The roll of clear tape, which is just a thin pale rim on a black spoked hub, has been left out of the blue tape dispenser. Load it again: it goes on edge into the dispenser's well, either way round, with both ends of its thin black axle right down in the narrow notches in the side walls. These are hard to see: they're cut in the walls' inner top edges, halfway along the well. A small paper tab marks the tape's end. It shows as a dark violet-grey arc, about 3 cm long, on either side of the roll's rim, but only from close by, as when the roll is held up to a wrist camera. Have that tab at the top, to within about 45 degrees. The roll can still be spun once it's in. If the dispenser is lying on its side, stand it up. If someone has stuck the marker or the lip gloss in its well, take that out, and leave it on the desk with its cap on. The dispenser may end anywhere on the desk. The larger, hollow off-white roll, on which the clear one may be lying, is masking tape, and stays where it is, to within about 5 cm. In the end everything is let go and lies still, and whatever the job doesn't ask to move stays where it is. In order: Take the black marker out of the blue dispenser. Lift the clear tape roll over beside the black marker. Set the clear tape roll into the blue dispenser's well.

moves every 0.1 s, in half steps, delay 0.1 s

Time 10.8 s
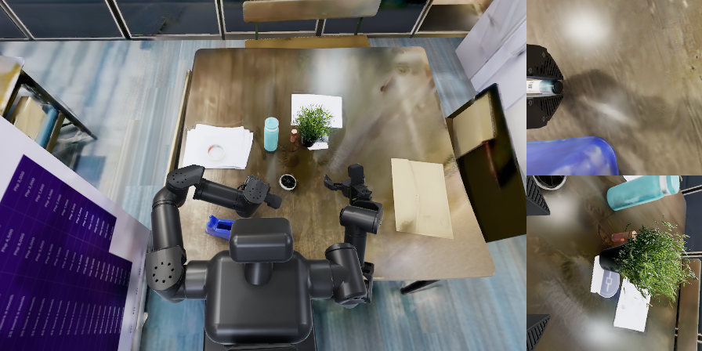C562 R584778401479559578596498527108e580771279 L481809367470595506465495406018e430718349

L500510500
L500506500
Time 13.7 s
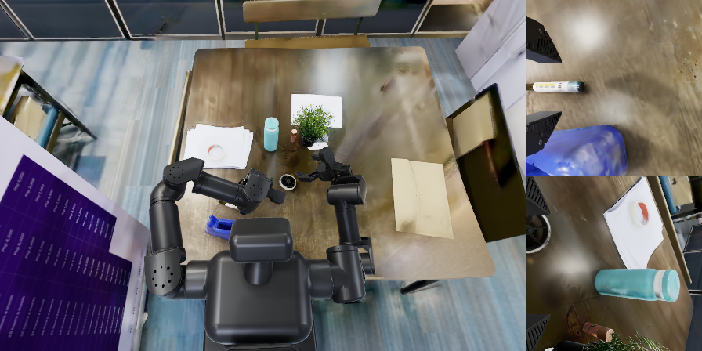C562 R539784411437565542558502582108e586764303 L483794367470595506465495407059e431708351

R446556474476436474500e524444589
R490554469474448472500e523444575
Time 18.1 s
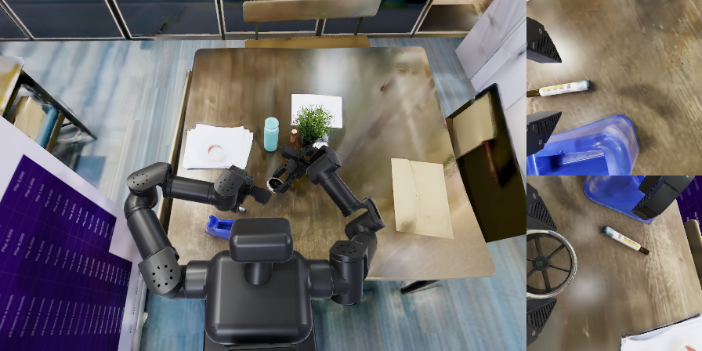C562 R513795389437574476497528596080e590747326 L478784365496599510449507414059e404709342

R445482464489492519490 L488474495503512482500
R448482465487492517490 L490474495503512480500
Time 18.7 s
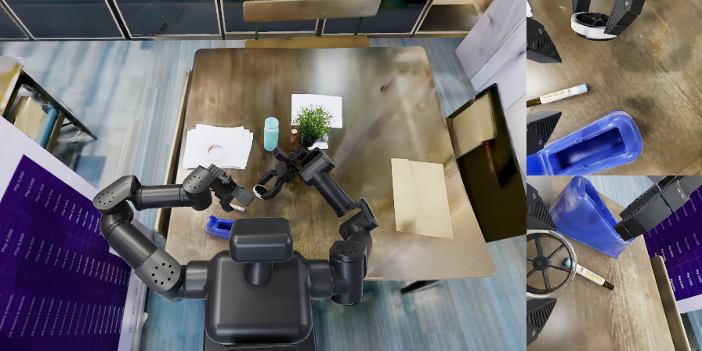C562 R497789378428557462483540590079e585749327 L475776363518597513440522423059e385710327

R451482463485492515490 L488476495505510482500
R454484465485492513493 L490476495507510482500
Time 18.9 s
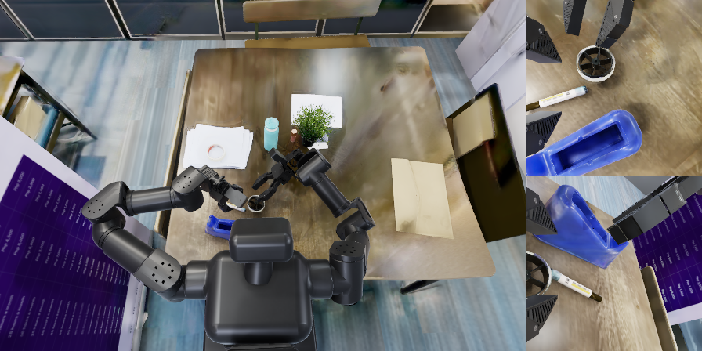C562 R491787373426551456478543587068e583750328 L474774363526596514439528426059e380711321

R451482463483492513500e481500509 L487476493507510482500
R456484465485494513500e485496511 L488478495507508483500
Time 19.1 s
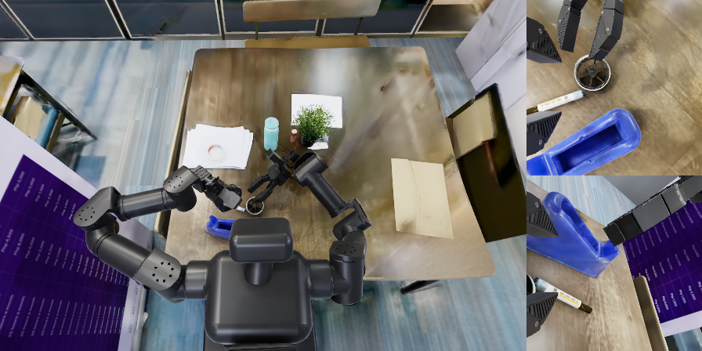C562 R486785369425544451473548584067e581751328 L473771362533593515437534430059e377710316

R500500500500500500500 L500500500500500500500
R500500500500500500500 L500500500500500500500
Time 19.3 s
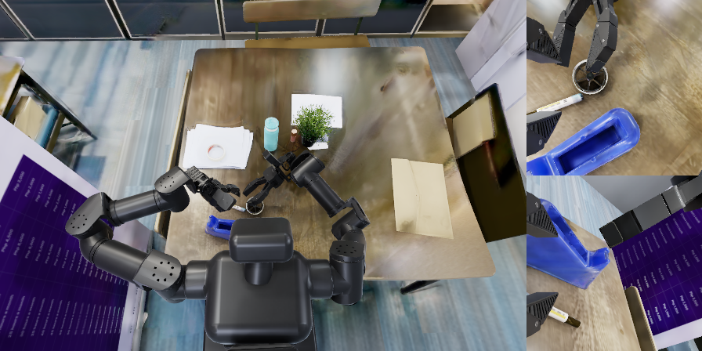C562 R485785368425542450472549583067e580750329 L472770362534593516438535430059e375710313

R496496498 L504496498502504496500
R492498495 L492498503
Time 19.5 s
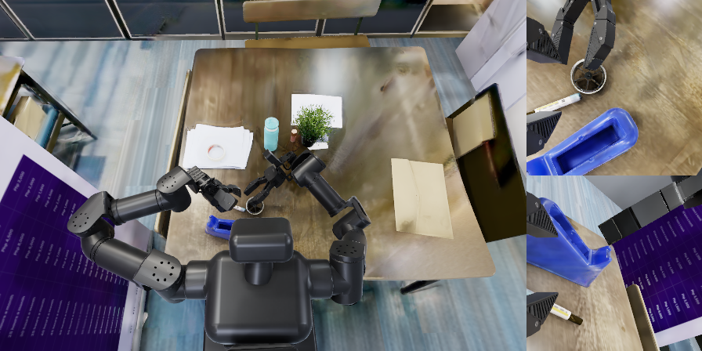C562 R484784368424542449472549583067e580750329 L473770361536592516437536431059e375710314

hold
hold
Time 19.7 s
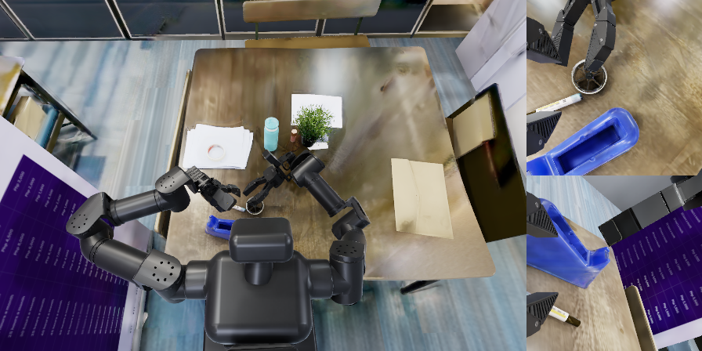C562 R484784368424541449472549582067e580750329 L473770361536592516437536432059e375710312

hold
R504510498511498491506 L482496501
R510520497525496482506 L468490502
R512520497529494478511 L462488503
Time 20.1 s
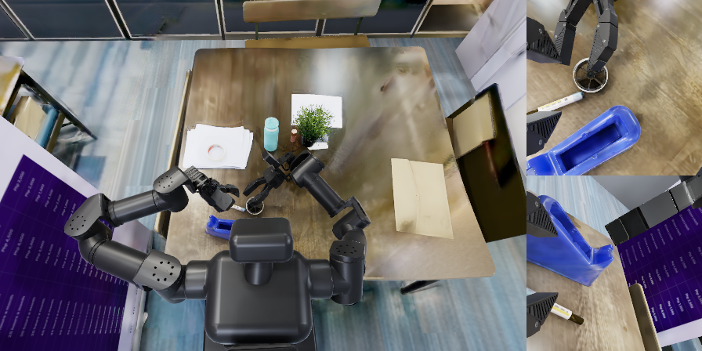C562 R485786368428550453474543586071e582749329 L470769361536592516437536432059e373710310

R512520497528494476508 L464488500
R510518497531494478511 L464488500
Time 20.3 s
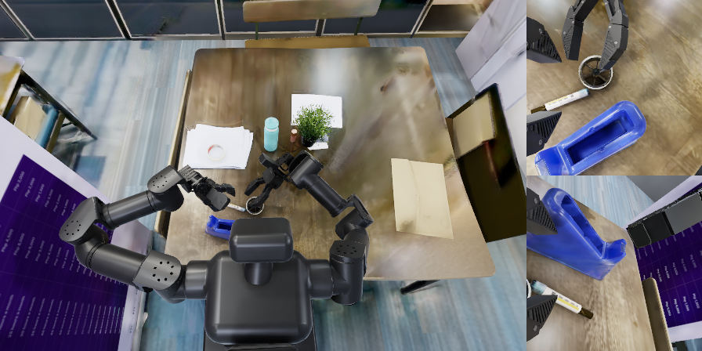C562 R486789368433561457476537590077e584748329 L466768361536592516437536432059e372709307

R510518497531494478508 L462488501
R512518497529494478512 L462490503
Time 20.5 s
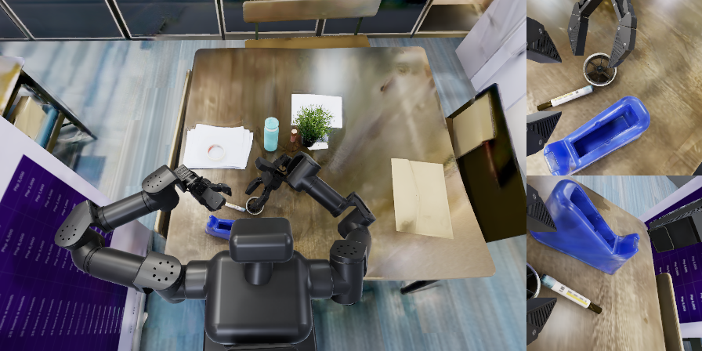C562 R487791368439571463477528593082e585747330 L462766361536592516437536432059e370708303

R510514497525494480508 L468490502
R506508498517496487506 L478494501
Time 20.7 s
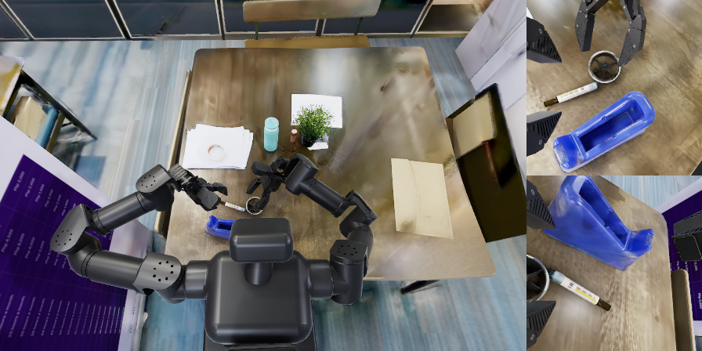C562 R489793368446578469477521595089e586746331 L459765361536592516437536431059e369708301

R506508500519494487507 L490498501
R510512501527494482505
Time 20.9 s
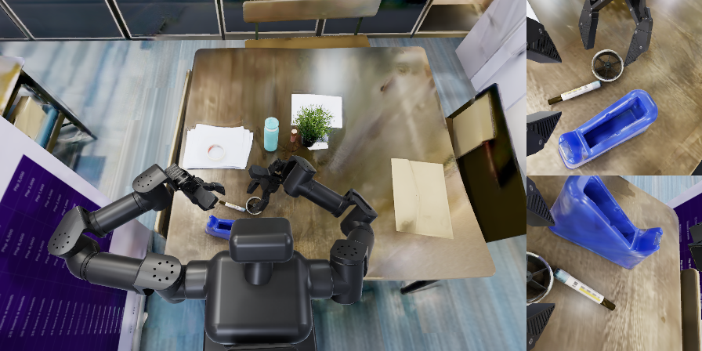C562 R489794368450582474476516596091e586744331 L458765361536592516437536431059e369707300

R508512499531494480508
R508510497531492478506
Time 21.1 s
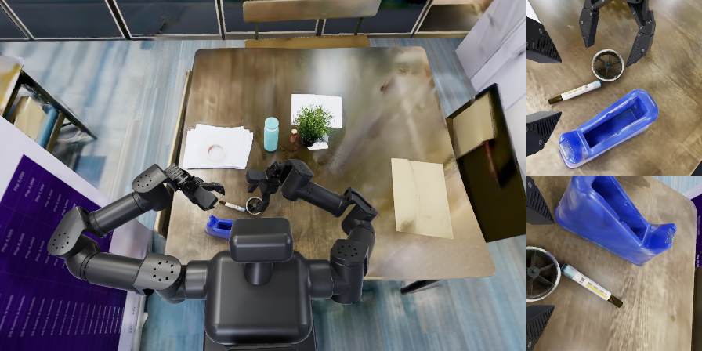C562 R490795368456588483476507597095e587743333 L458765361536592516437536431059e369707300

R508508497529492478509
R506508498531492480506
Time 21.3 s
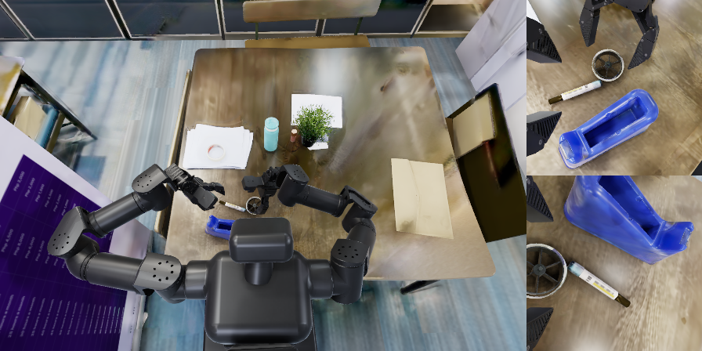C562 R491797369464593491474499597100e586741334 L458765361536592516437536431059e369707300

R506508498531492480509
R506510496529492478506
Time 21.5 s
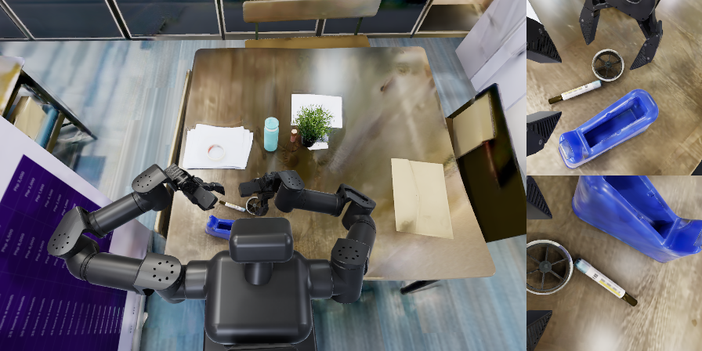C562 R492798369471596501472490595104e585739337 L458765361536592516437536431059e369707299

R502504498517494487500
R498500496504496498500
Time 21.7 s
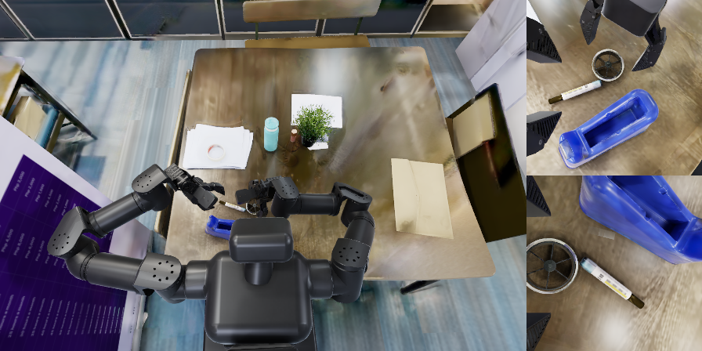C562 R493798369476597507469486594107e584737338 L458765361536592516437536431059e369707299

hold
hold
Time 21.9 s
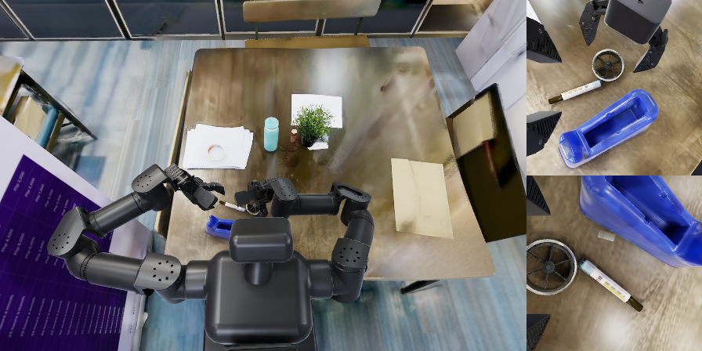C562 R492798369476597507469485594108e583737338 L458765361536592516437536431059e369707299

hold
hold
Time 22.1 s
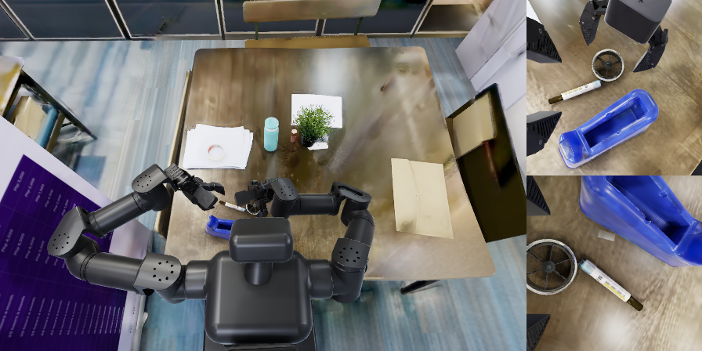C562 R493798369476597507469485594108e583737338 L458765361536592516437536431059e369707299

R500528506506502494491
R499556512509502485491
R500552504505502488492
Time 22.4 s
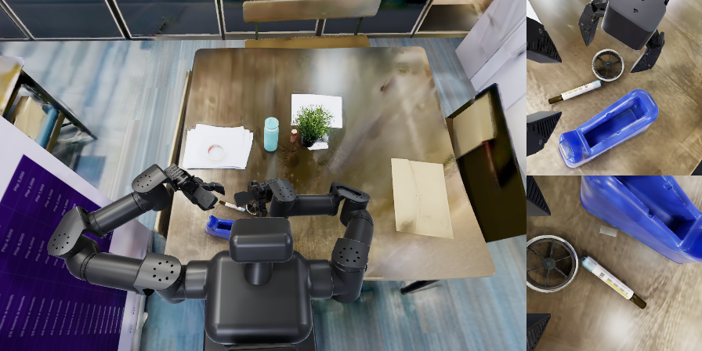C562 R492804370481598511469483594103e581738339 L458765361536592516437536431059e369707299

R500532504504502494500
R500528504
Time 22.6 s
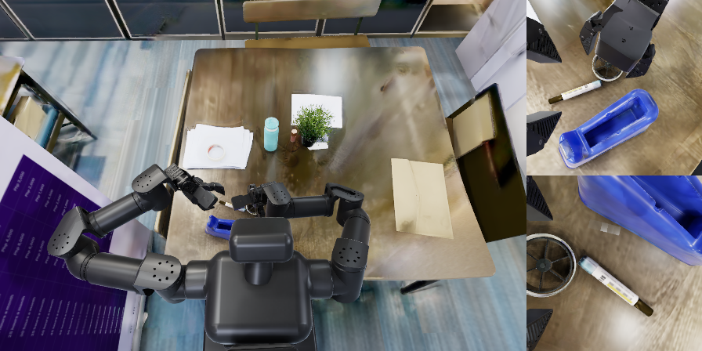C562 R492807371483598513469482593099e579739339 L458765361536592516437536431059e369707299

R500524502
R502516502
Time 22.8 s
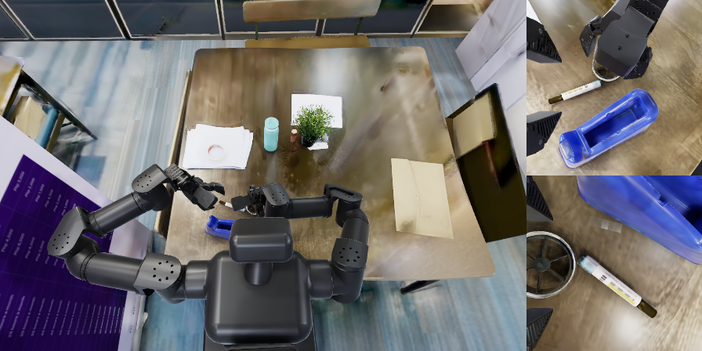C562 R492809371484598513469483594099e578740339 L458765361536592516437536431059e369707299

R500508500500500500468
R500504500500500500468e502510494
